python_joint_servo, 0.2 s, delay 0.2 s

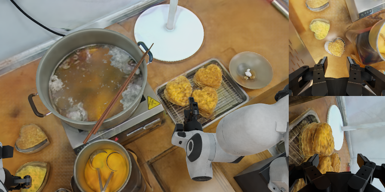R joints 53 31 -5 -142 -99 112 44, 436 -192 170, 83 -46 -32, 22 -25 94, 80. L joints 4 -21 7 -140 3 120 -13, 421 458 422, 0 0 -100, -39 -92 0, 40. Camera 196 171 1182, 34 -20 -92, -51 -86 0
right.servo_j([0.924, 0.534, -0.083, -2.472, -1.726, 1.959, 0.766])
right.gripper.move(0.080)
left.servo_j([0.065, -0.359, 0.130, -2.447, 0.055, 2.091, -0.220])
left.gripper.move(0.040)

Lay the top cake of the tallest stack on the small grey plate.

right.servo_j([0.976, 0.730, -0.090, -2.390, -1.810, 1.817, 0.782])
